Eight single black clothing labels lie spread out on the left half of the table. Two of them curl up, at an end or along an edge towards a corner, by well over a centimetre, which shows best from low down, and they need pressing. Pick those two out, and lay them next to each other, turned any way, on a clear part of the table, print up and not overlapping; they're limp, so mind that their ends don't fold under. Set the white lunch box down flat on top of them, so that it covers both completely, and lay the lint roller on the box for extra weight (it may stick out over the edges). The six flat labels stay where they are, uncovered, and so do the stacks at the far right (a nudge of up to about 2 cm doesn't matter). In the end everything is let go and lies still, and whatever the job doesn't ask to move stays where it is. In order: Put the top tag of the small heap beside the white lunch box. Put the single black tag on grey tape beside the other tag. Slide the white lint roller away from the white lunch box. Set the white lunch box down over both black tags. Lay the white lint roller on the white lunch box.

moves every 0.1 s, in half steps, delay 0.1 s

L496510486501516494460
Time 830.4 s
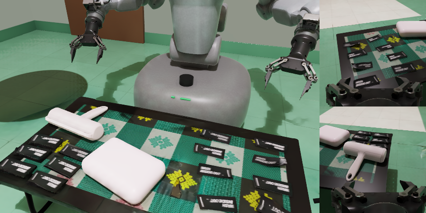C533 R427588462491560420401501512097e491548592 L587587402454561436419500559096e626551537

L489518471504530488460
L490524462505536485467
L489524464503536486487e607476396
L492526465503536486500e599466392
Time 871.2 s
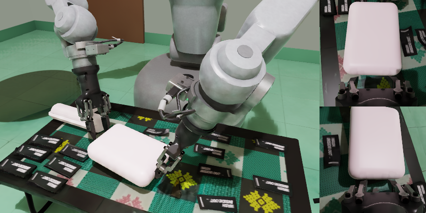C533 R459606377518590460448474419043e407499480 L500606351466592519550501587063e586506397

R548488545498486497500e493470512 L509492589503496505500
R547490548500486496500 L509492589503496505500
R551492550500486496500 L508492590503496505500e575508517
R551490546498486497500 L508490587503496505500e568512518
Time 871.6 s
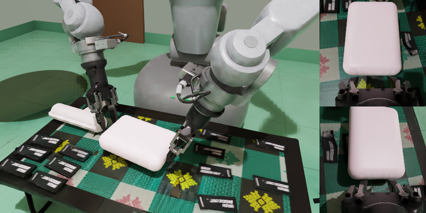C533 R465606388521590461454474415043e405495484 L508607366464592516544501590063e604504399

R549490547497486495500 L506490584503496505500
R547492544498488494500e496480509 L503490579503498505500
R545492538498490494500e499476503 L500492571503498505500
R543492530498490497500 L497492562503500505500
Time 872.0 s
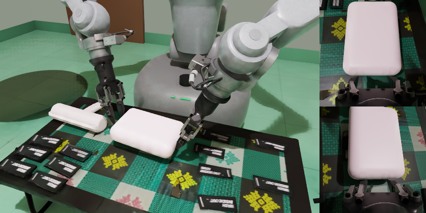C533 R468606396523590462458474413043e404493487 L513607376464592515539501592063e615505403

R539494520500492496500 L489490542503502505500
R533500510500492496500 L483498530502502506500
R532506506497494495500e508490486 L482506523502502506500
R533510507498494494500e510488482 L483508525503502505500
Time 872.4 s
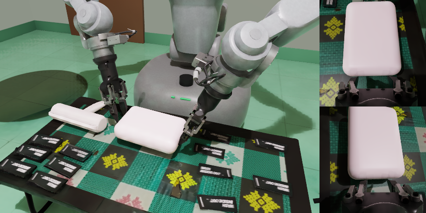C533 R470609399523590463460474412043e404492487 L515609381463592514538501593063e619506404

R532506506500492496500 L482504523503502505500
R532502501498494494500 L482502521503502505500
R531496500498494494500 L481498519503502505500
R531496500497494495500e509488485 L480498517502502506500
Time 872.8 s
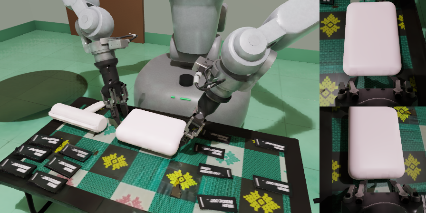C533 R470611401523590464461474412043e405491484 L515612382463592514537500593063e619507405

R531498497497494495500e511486481 L481500515502502506500
R531502500498494494500 L482500516503504505500e490492495
R529500498498496494500 L481500515503504505500e488490493
R529496498498496494500 L480496513
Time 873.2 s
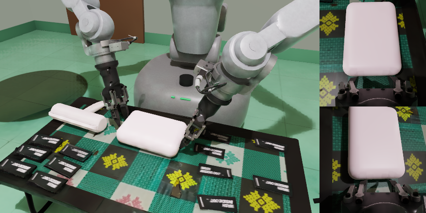C533 R471613401523590463461474412043e406490483 L515613382463592514537500593063e619507405

R529492498498496494500 L478494514
R529490498498496494500 L478492514
R529490498498496494500 L479490516
R529490498498496494500 L479490516
R529490498498496494500 L479490516
R529490498498496494500 L479490516
R529490498498496494500 L479490516
R518492503498496494500 L490492511
R510494508497496495500 L500494507
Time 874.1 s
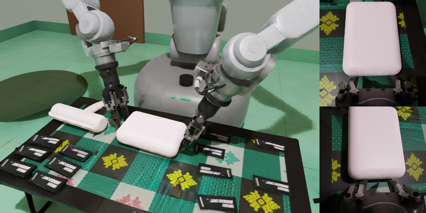C533 R471613400524590463461474412043e406490483 L515614382463592515537500593063e619507404

R501492509498496497500 L508494502
R490494511 L515496498
R483452506503500493500 L526474493
R478412507507502488500 L536454489
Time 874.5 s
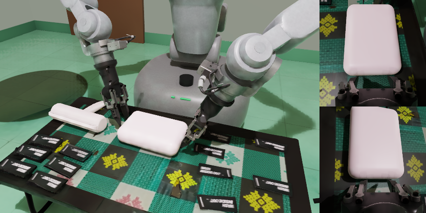C533 R471611403527589464463475411043e404489486 L517612383461591516539500592063e621506405

R460414500503502486540 L544446479
R444446509504502488540 L553454478
R430468516506502491539 L556460476
R428480513504502491520 L556462476
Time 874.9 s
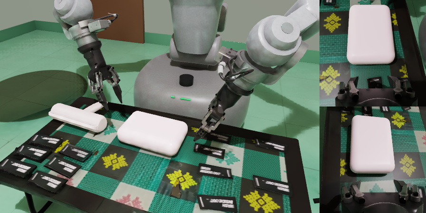C533 R463597405535588468461483410078e401483497 L526603379461591516539500592063e628501409

R421494514502504492509 L558462475
R417502519505504492500 L559464474
R447500510e492516531 L537480484e525502517
R446500508502504496500e492520529 L513494491e510508508
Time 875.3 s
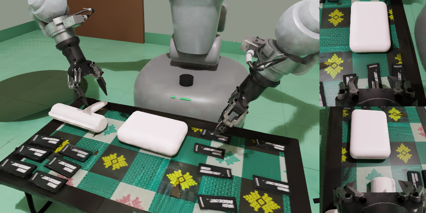C533 R448596408540586470459488409092e399483506 L537595374461591516539500592063e635498413

R440498514503502493500
R419498514503504493500
R449500509
R450502511502502496500
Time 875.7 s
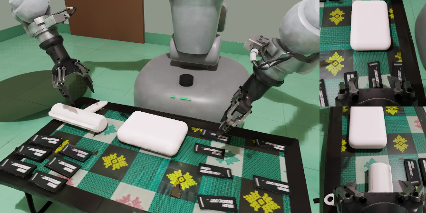C533 R438595411544585471458491410092e398486511 L537595374461591516539500592063e635498413

R442500518505500492500
R424502518505504492500e496522517
R445502511e497520514
R458500505501502497500
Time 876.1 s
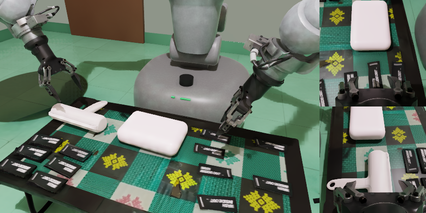C533 R427596415548584474458496409092e397488512 L537595374461591516539500592063e635498413

R464496506502500496500
R462500508
R470500505501502497500
R477500505
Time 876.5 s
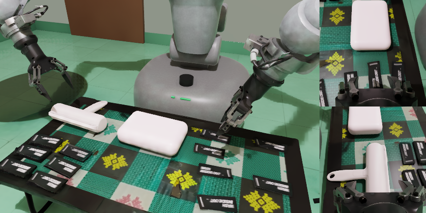C533 R422595416550583475458498409092e397489513 L537595374461591516539500592063e635498413

R480502506502500496500
R483500504
R485502502
R488498500
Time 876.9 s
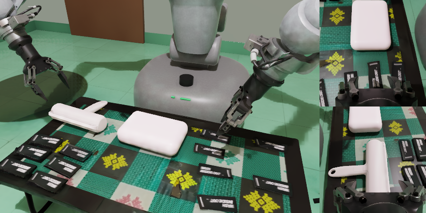C533 R418595417551582476458499409092e397489512 L537595374461591516539500592063e636498413

R489500502
R489500502502502499500e499510503
R492500503e499510503
R494498499
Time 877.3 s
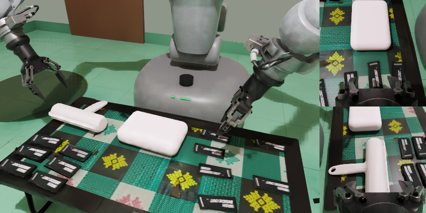C533 R416595417552582476458500409092e397490512 L537595374461591516539500592063e636498413

hold
hold
hold
R516524492
R534546486
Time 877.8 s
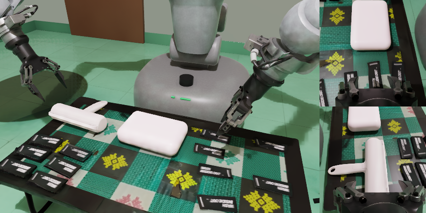C533 R416597416551582475457499410092e397491511 L537595374461591516539500592063e636498413

R549558483
R536562486
R523568492
R510556496e503534479
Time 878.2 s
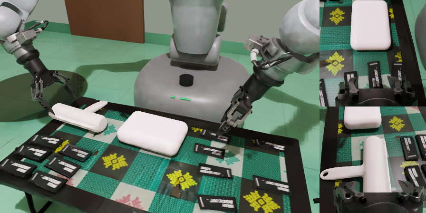C533 R423607414552582475457500410092e398494506 L537595374461591516539500592063e636498413

R504540500e502530489
R501514494497498499460
R501502494497498499460
R501500494500500500460
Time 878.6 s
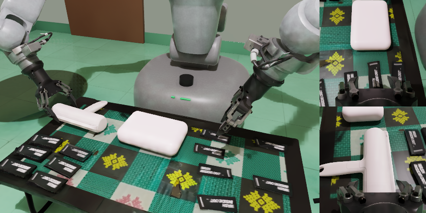C533 R424614414552582476458500409066e398499504 L537595374461591516539500592063e636498413

R502500496500500500460
R502500499500500500460
R502500499500500500460
R502476499
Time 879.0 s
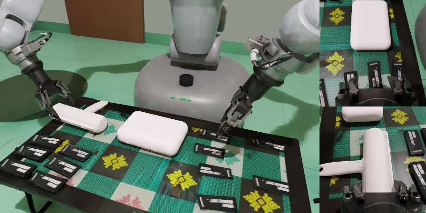C533 R424614413552582476458500409066e398498504 L537595374461591516539500592063e636498413

R502452499
R500434496
R501434497
R501436497
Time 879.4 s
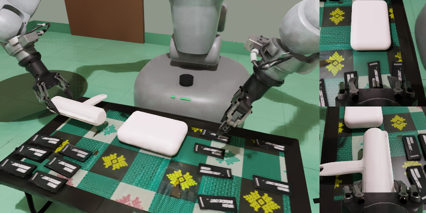C533 R424606414552582477458501409066e398496507 L537595374461591516539500592063e636498413

R501436497
R501460497e497500521
R501482497e499508513
R502496499
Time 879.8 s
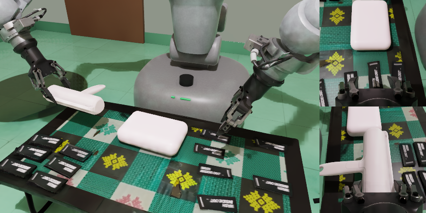C533 R424597414552582476458500409066e397493511 L537595374461591516539500592063e636498413

R501496497
hold
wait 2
R527498487
R556498476
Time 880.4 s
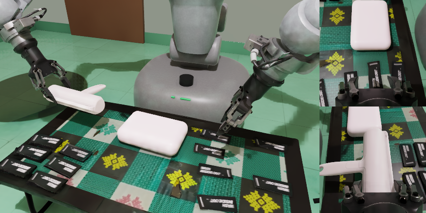C533 R425597413551582476457500410066e397494511 L537595374461591516539500592063e636498413

R574496472499496498490
R574496472
R572500471
R573500473500496500490e504518473
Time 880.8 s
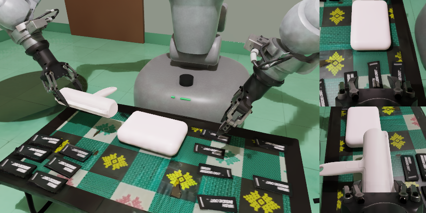C533 R437596408552582476458500409066e398494507 L537595374461591516539500592063e636498413

R574500474e506520472
R575496469
R573496470499496498490
R575500473
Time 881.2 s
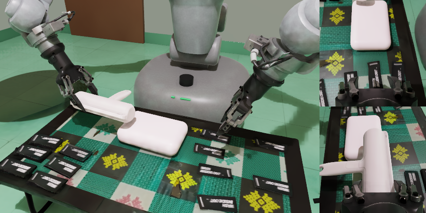C533 R450596402552582477459500409066e399496501 L537595374461591516539500592063e636498413

R574500472
R573498473500496500490
R573498473e512524464
R574500472e514528463
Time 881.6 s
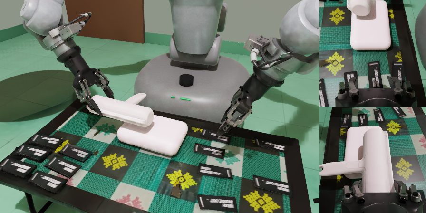C533 R465597396552583478460500408066e401498492 L537595374461591516539500592063e636498413

R576496471499496498490
R548494482
R538502485
R535506485
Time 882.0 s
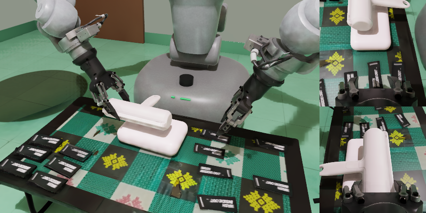C533 R475596392553582478461500408066e404501486 L537595374461591516539500592063e636498413

R542504485
R534504486
R526504488500498500490
R521504492
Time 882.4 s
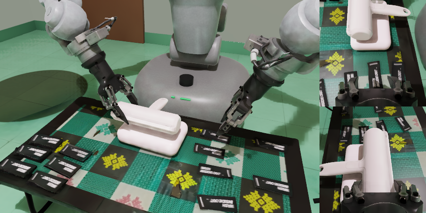C533 R482598389553582479462500408066e406502482 L537595374461591516539500592063e636498413

R513500494
R508506497
R505510497
R506514498
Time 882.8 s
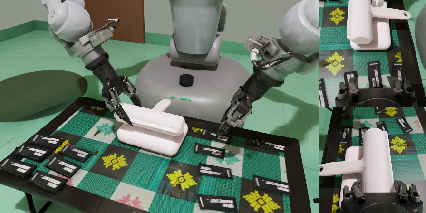C533 R483598389553582479462500407066e407502480 L537595374461591516539500592063e636498413

R503512498
R503512498
R502510499
R503506501
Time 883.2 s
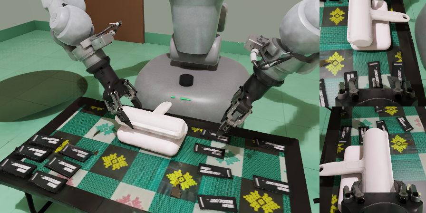C533 R484600388553582479462501408066e407504480 L537595374461591516539500592063e636498413

hold
hold
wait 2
R500502500499500498523
R500502500499500498523
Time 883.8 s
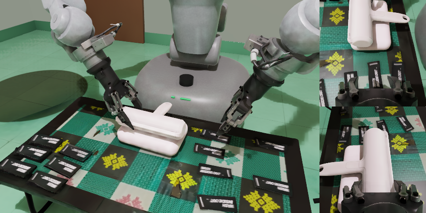C533 R484601388553582479462500407067e407504480 L537595374461591516539500592063e636498413

R497502499500500500520
R497500499500500500507
hold
hold
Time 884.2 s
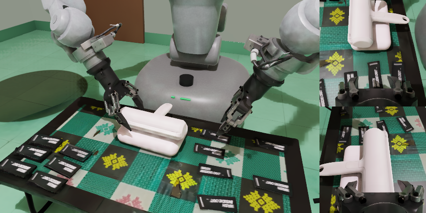C533 R484601388553582479462500407088e407503481 L537595374461591516539500592063e636498413

hold
R492464503
R487428506
R471410507
R459420514
R439438523
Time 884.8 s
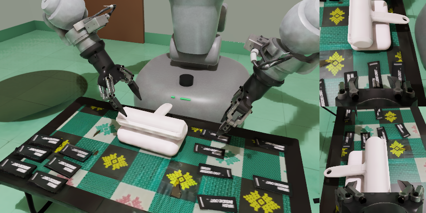C533 R479586390554582479463501407088e404497486 L537595374461591516539500592063e636498413

R427448527
R452472518
R483494506
R502504503
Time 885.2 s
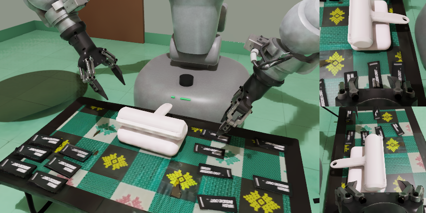C533 R470579394553582478462500407088e401494493 L537595374461591516539500592063e636498413

hold
hold
hold
hold
